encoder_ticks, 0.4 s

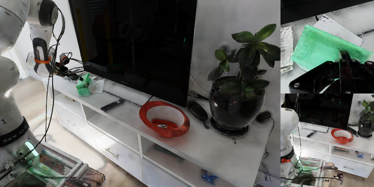R joints 13 53 28 -103 -101 119 -39, 595 304 116, 63 -39 -67, -52 -85 1, 0. Camera -173 -640 685, 72 44 -54, 48 -88 -8
2198,2651,2366,879,901,3399,1602,0

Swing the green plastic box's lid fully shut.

2178,2644,2354,861,891,3442,1581,0
